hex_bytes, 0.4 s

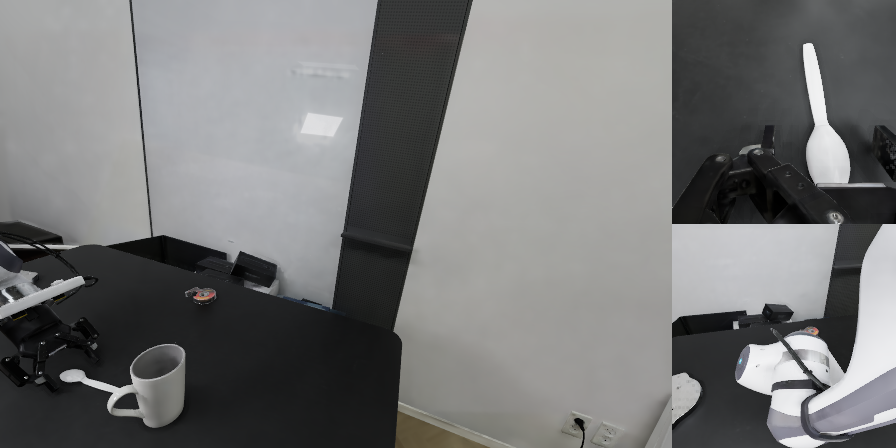R -484 553 445, 73 65 -20, -26 0 -97, 73. Camera 566, 4 32 95, 99 -13 0

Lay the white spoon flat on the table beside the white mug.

A807FC4C87FF64880C000
